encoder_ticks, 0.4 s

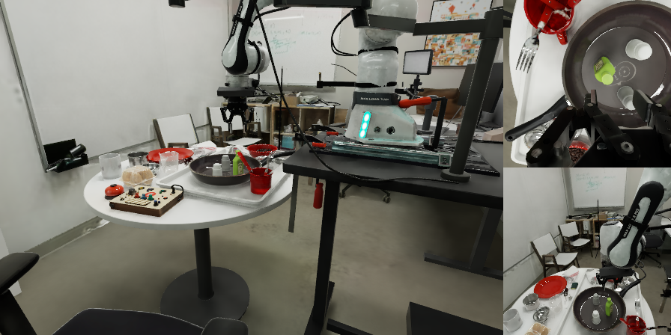R joints 16 27 -16 -138 22 162 53, 486 -32 213, 0 0 -100, 95 31 0, 51. Camera -16 935 430, 39 -86 -33, -91 -42 0
2225,2350,1869,482,2294,3894,2651,51

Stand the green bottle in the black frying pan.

2225,2347,1867,482,2293,3891,2652,50
